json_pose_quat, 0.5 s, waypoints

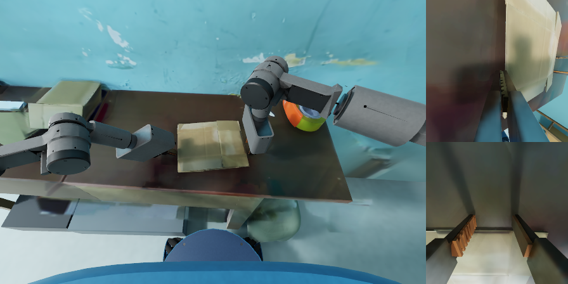R 474 -126 14, -1 0 -100, -99 -11 1, 44. L 445 129 26, 26 -51 -82, 9 -83 55, 0. Base. Head 0 57. Camera 149 0 545, 54 0 -84, 0 -100 0
{"right": {"position": [0.474, -0.126, 0.014], "rotation": [0.004, 0.745, -0.667, -0.003], "gripper": 0.044}, "left": {"position": [0.445, 0.129, 0.026], "rotation": [0.278, 0.950, 0.079, 0.116], "gripper": 0.000}, "base": [0.000, 0.000, 0.000], "head": [0.001, 0.998]}

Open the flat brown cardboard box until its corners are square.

{"right": {"position": [0.473, -0.121, 0.014], "rotation": [0.003, 0.746, -0.666, -0.003], "gripper": 0.043}, "left": {"position": [0.448, 0.118, 0.027], "rotation": [0.276, 0.951, 0.080, 0.118]}}
